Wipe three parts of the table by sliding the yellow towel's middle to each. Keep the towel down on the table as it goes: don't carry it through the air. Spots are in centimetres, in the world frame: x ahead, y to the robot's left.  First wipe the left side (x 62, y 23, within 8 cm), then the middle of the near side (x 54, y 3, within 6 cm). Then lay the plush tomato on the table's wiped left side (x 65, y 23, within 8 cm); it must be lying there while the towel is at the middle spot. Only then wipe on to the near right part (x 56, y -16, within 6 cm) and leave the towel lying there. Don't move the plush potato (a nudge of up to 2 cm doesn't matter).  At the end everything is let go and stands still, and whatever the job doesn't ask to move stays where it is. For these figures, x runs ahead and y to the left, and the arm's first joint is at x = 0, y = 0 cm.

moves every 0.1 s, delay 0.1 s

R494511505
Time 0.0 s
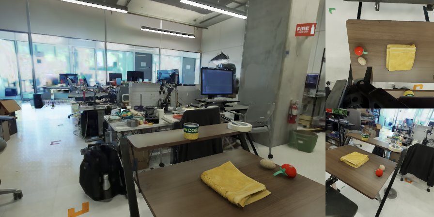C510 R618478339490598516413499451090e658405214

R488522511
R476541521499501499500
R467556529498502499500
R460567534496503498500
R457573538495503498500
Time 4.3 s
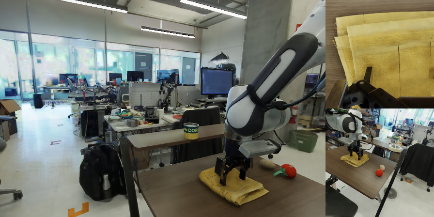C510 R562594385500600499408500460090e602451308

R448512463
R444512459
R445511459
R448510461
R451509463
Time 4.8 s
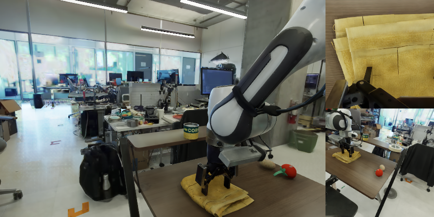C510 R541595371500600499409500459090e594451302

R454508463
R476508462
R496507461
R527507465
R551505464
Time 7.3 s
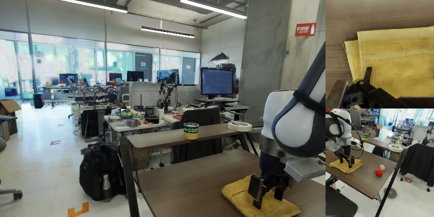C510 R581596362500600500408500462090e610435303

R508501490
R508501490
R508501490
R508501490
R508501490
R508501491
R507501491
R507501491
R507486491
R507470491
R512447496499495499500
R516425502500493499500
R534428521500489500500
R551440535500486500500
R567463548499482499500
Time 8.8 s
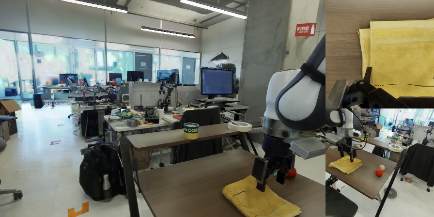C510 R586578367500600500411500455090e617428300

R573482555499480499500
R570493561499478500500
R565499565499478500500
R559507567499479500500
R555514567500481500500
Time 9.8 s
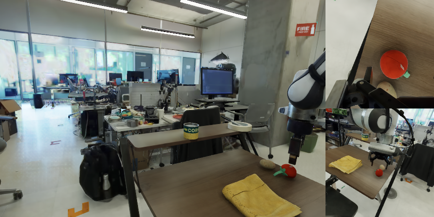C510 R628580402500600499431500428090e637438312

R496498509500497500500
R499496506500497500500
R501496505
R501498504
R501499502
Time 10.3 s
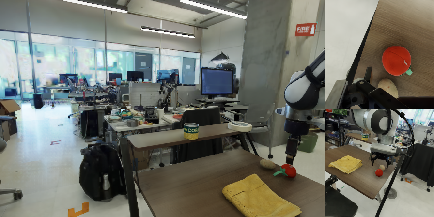C510 R627580404500600500432500426090e637440313

hold
hold
hold
hold
hold
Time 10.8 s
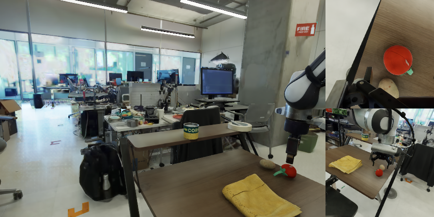C510 R627580404500600499433499426090e638441314

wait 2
R500510501
R500520501
R500529501
R500535503
R500532505
R501528506
R501518507
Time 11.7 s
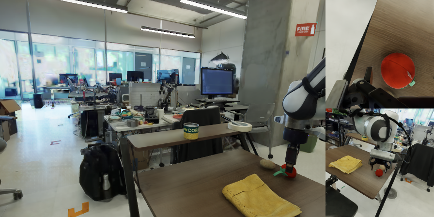C510 R627591402500600497433498426090e638446317

R501509507
R501502507
R501499506
R501499505
R501500503
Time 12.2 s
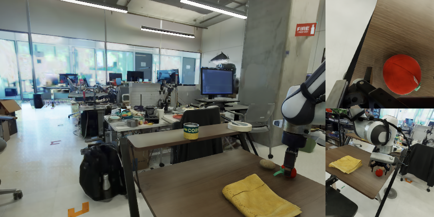C510 R627593404499600499433499426090e638449318

hold
R502501500
R502501499
R501501498
hold
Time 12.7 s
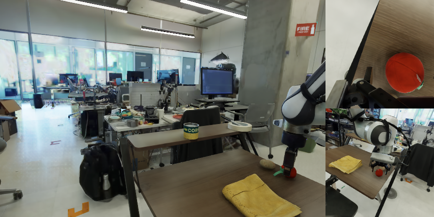C510 R627593404500600500433499426090e638449318

hold
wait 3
R500499499500500500460
R500499499500500500460
R500499500500500500460
R500499500500500500460
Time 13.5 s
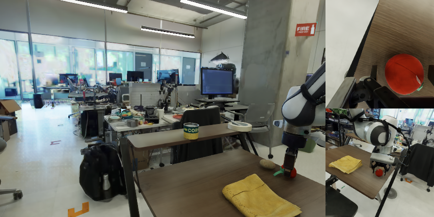C510 R627593404500600500433500426066e637450318

R500498500500500500460
R500498500500500500460
R500498500500500500460
R500498499500500500460
R500499499500500500460
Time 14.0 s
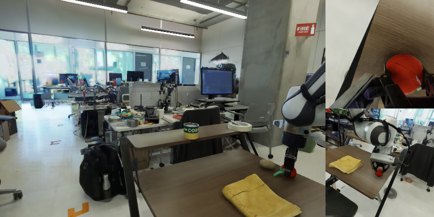C510 R627593404500600500433500426042e637449318

R500499499500500500460
R500499499
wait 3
R501486497
R502473495
R497451491
R491434485
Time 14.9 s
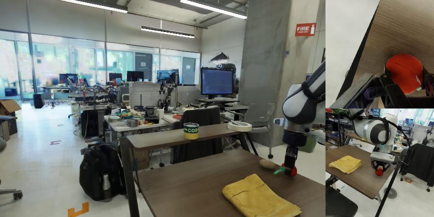C510 R627589404500600501433501426042e636445316

R468440476498503500490
R446453468497505500490
R425474463497508500490
R413490462497510500490
R411499463497513500490
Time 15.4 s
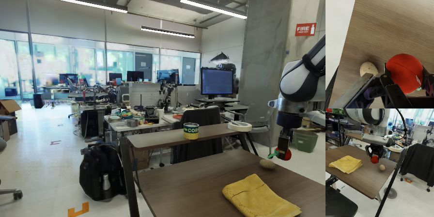C510 R608572397500600501430501428042e630433308

R414502468498514500490
R417502472499515500490
R418501475499516500490
R417501477499517500490
R416501479499517500490
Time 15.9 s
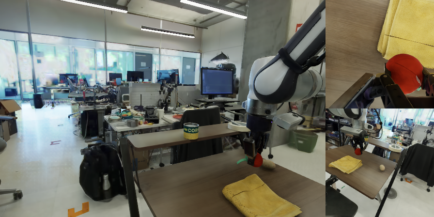C510 R574572383500600501420501439042e615432302

R414503480499516500490
R413506481498515500490
R412509482498514500490
R411510483498514500490
R419524486498512499490
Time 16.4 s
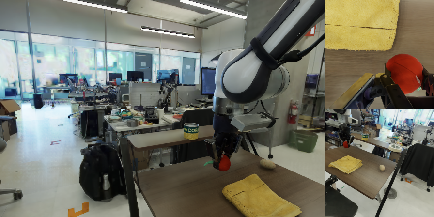C510 R541570372499600502412500452042e601436297

R426536488498510499490
R450554494498507499490
R470566500498505499490
R486562506498504499490
R493552510499504500490
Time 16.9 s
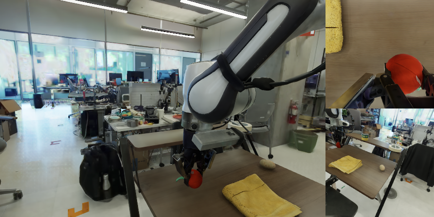C510 R524584365501600500410501457042e590447296

R493534511499504501490
R491519509499504502490
R490509507499504502540
R491506506499504502540
R492506505499503501540
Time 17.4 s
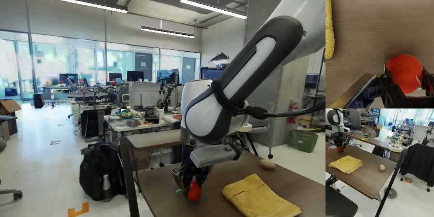C510 R524591367501600501410501457050e588454298

R493508503499503501540
R495508502498503501530
R497507501498502500521
R498504500499501500512
hold
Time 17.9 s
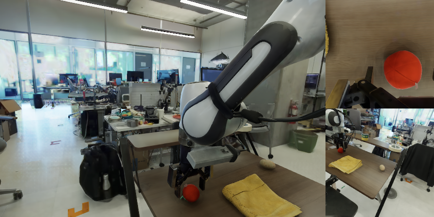C510 R522593368500600501408500460090e588456299

R499499499
R500498498
R501498498
R501498499
R502499499
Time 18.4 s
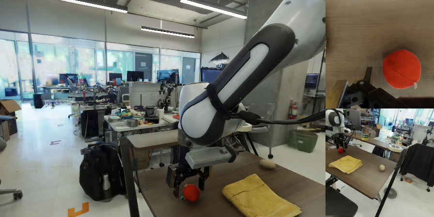C510 R522593368500600500408500460090e587457299

R502498499
R501498499
R501498499
R501498499
R502498499
R502498499
R502498499
R502498499
R502499499
R502499499
R502499499
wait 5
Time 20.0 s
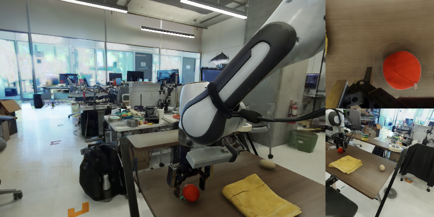C510 R522592368500600500408500460090e588455299

hold
R500486501
R500472501
R505451500
R512435498
R535442494
R557455491
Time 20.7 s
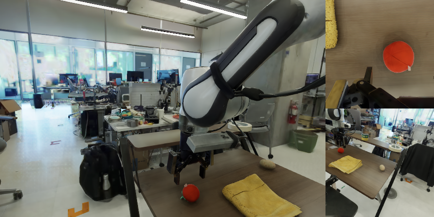C510 R523577369499600501408500460090e592447297

R578478488
R589494487
R592506487
R590511487
R580522488
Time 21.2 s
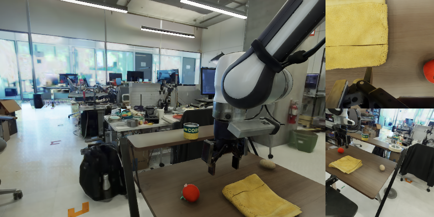C510 R554574366501600499408501460090e603432296

R570531490
R549534494
R532533498
R513523503
R502515506
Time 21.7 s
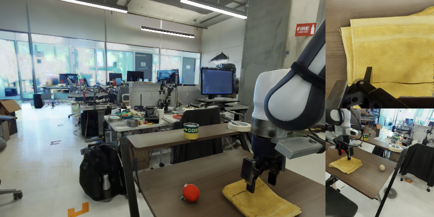C510 R576585362502600498408501460090e610430298

R496509508
R495506510
R495506510
R495506510
R495506508
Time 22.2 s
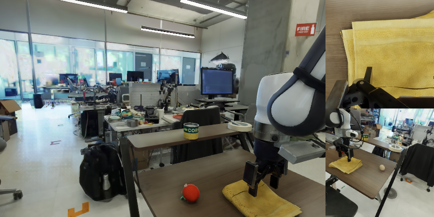C510 R576585362501600499409501459090e610431299

R496505507
R497504505
R498502504
R499501502
hold
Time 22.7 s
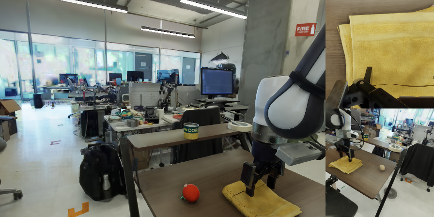C510 R575587364500600500408500460090e609432300

hold
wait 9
R499511501
R498524503
R497532505
R495536508
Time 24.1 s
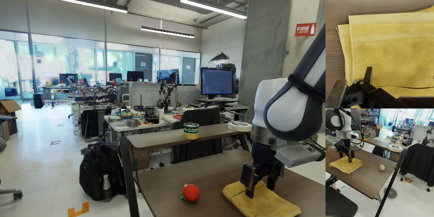C510 R575590363500600499409500460090e609434301

R503528512
R510519514500501501500
R526510518500502501500
R541510520500503500500
R552510522500505500500
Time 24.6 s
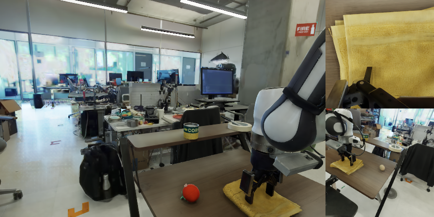C510 R579595367501600500408500461090e610438305

R557510521500505501500
R557510519500505501500
R556509518500505501500
R555509516500505501500
R554508516500505501500
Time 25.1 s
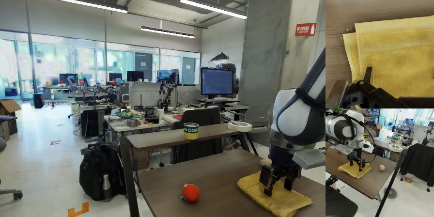C510 R601595376501600500405501468090e619439309

R552508516500503501500
R551508517
R542508515
R533508513
R518508509
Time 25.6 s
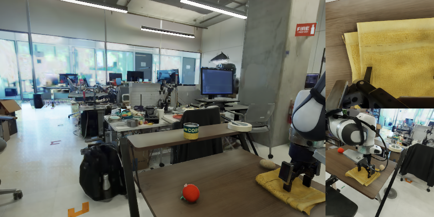C510 R620595381501600501404501471090e628439312

R507508505
R500508502
R497507501
R497507501
R498507501
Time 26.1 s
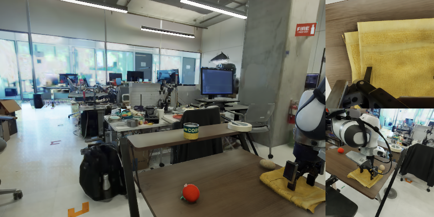C510 R622595382501600501405501470090e630440312

R498507500
R499506500
R499506499
R499506499
R499506499
R499506499
R499506499
R499506499
R499506499
R499506499
R500489498
R500473497
R501446495
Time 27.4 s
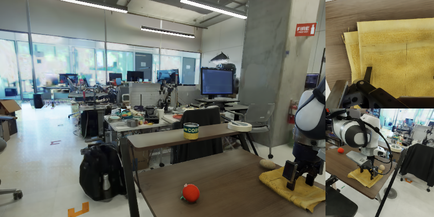C510 R622595383500600501405500470090e631438311

R502419493
R503413490
R505417485
R506442481
R506466481
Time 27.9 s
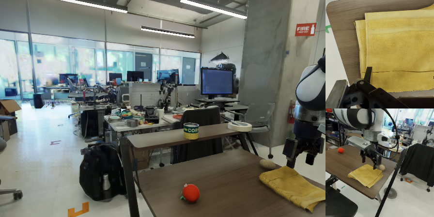C510 R621572385499600501405499470090e632427304

R506483483
R506492486
R505492488
R505491491
R505490493
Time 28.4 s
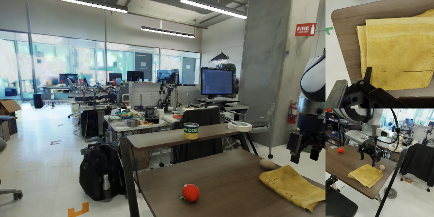C510 R621571382499600500405499470090e633423300

R504491495
R503493497
R501496498
hold
hold
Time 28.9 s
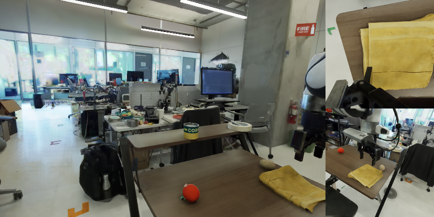C510 R623568381500600500405500470090e634421298

R499503501
R499503501
R499502502
R499502502
R499502502
R499502502
R499502502
R499502502
R500502502
R500502502
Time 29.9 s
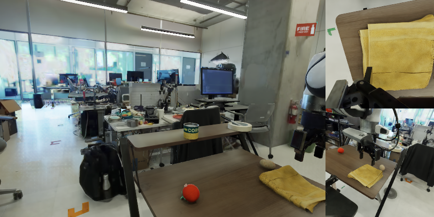C510 R622568380500600500405500470090e633421298

R500502502
R500502502
R500501502
hold
hold
hold
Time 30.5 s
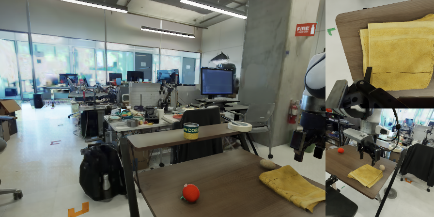C510 R622568381500600500405500470090e633421298

hold
hold
hold
hold
hold
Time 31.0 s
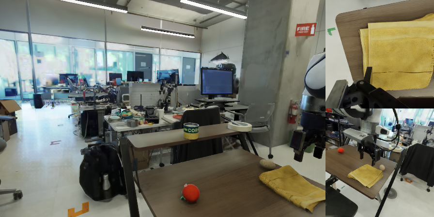C510 R622568381500600500405500470090e633421298

hold
hold
hold
hold
hold
